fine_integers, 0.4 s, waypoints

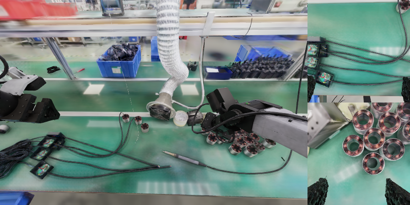R 348 -265 133, 45 -21 -87, -52 -85 -6, 63. L 272 352 299, 44 0 -90, -2 -100 -1, 94. Camera 51 -4 561, 73 2 -68, 2 -100 -1
34800,-26517,13266,28496,-8241,7722,6271,27151,35206,29896,-30515,400,-7093,9400

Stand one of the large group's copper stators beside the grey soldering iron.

34743,-29227,6421,27530,-8911,7153,6382,27146,35204,29899,-30516,399,-7093,9400
